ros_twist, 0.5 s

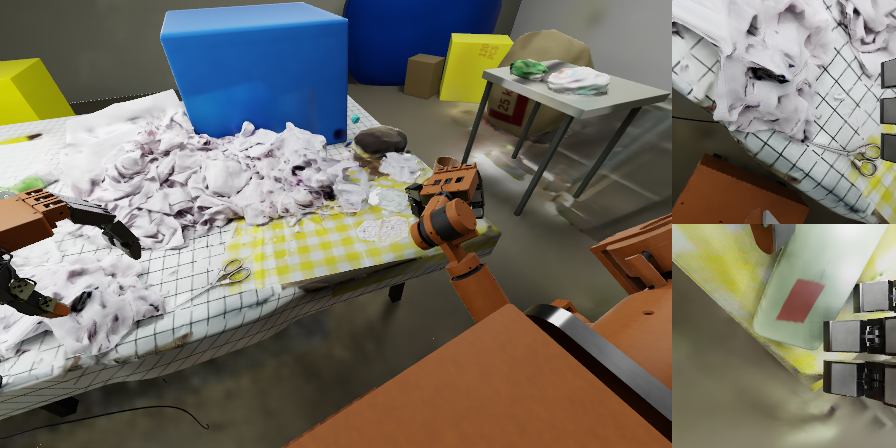R 480 -605 27, -32 2 -95, 33 94 -9, 51, tips -129 -46 138, -174 -125 123, -125 -134 127, -100 -158 117. L 561 240 189, -30 13 -94, 92 -23 -32, 110, tips -133 42 141, -203 167 114, -178 196 111, -148 221 102. Base. Head -29 43. Camera 74 -27 611, 64 -35 -68, -49 -87 -2

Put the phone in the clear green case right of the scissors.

right_twist: {linear: {x: 0.014, y: 0.035, z: 0.030}, angular: {x: 0.02, y: 0.02, z: 0.21}}
right_gripper: {position: 0.049}
right_thumb: {thumb_x: 0.000, thumb_y: 0.000, thumb_z: 0.000}
right_index: {index_x: 0.000, index_y: 0.000, index_z: 0.000}
right_middle: {middle_x: 0.000, middle_y: 0.000, middle_z: 0.000}
right_ring: {ring_x: 0.000, ring_y: 0.000, ring_z: 0.000}
left_twist: {linear: {x: 0.000, y: 0.000, z: 0.000}, angular: {x: 0.00, y: 0.00, z: 0.00}}
left_gripper: {position: 0.109}
left_thumb: {thumb_x: 0.000, thumb_y: 0.000, thumb_z: 0.000}
left_index: {index_x: 0.000, index_y: 0.000, index_z: 0.000}
left_middle: {middle_x: 0.000, middle_y: 0.000, middle_z: 0.000}
left_ring: {ring_x: 0.000, ring_y: 0.000, ring_z: 0.000}
cmd_vel: {linear: {x: 0.000, y: 0.000}, angular: {z: -0.002}}
head: {pan: 0.00, tilt: 0.00}
